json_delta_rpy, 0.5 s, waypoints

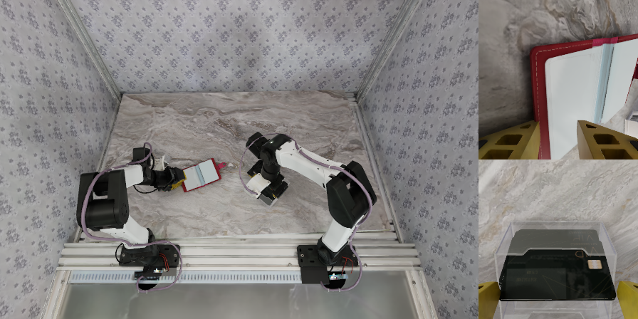R 228 -98 82, -5 5 -100, 68 73 0, 84. L 278 221 21, 27 -65 -71, 27 -66 70, 24. Camera -167 -1 955, 50 0 -87, 0 -100 0

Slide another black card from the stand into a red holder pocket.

{"right": {"position": {"x": -4.1, "y": 6.6, "z": -17.4}, "rotation": {"roll": 0.0, "pitch": 0.0, "yaw": -0.2}, "grip": 0.88}, "left": {"position": {"x": -1.9, "y": 3.8, "z": -8.8}, "rotation": {"roll": 1.5, "pitch": 0.9, "yaw": 0.3}, "grip": 0.25}}
